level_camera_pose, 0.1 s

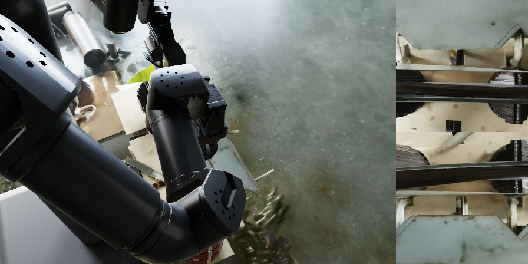R 22 791 450, 1 100 0, 91 -1 41, 2. L -95 793 720, 1 100 0, -92 1 -40, 1. Camera 974, 0 84 55, 100 0 0
R506698362501600500591499541002 L476698430501600500408501460001

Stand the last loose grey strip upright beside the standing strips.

R497699359500600500592500540000 L468699427499600500408500460000
